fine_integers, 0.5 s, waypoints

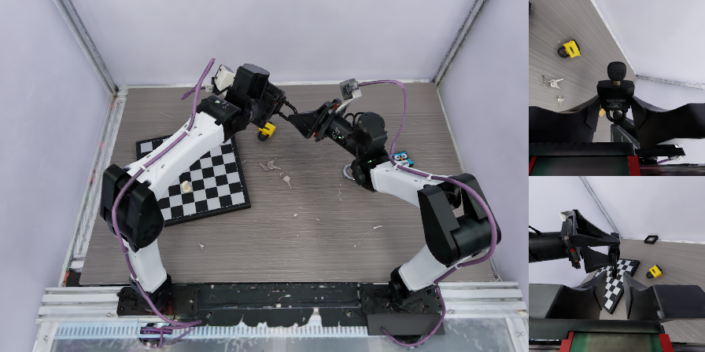R 398 -54 253, 67 73 8, 65 -53 -55, 33. L 438 5 261, 79 -21 -58, 42 -50 76, 53. Camera -172 12 953, 49 2 -87, 0 -100 -3
39814,-5363,25268,-16404,-2056,-13702,3264,43809,507,26086,21050,10499,9110,5337

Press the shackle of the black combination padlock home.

40767,-4560,25777,-16287,-2064,-13944,0,43809,507,26086,21136,10405,9030,1204
